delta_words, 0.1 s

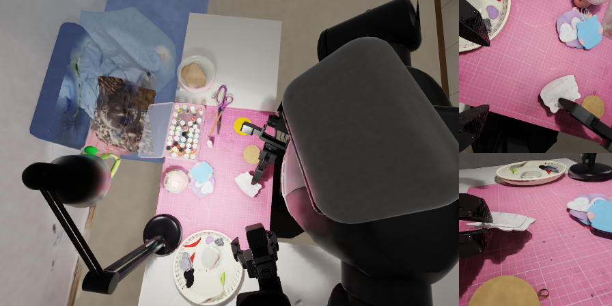R 96 849 50, -33 62 -71, 26 78 56, 9. L 71 755 -131, -8 94 34, 97 0 23, 84. Camera 882, 0 98 19, 100 0 0

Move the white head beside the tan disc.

R right 3 down 5 away 4 tipaway 0 close 9 L right 0 tipaway 0 open 1
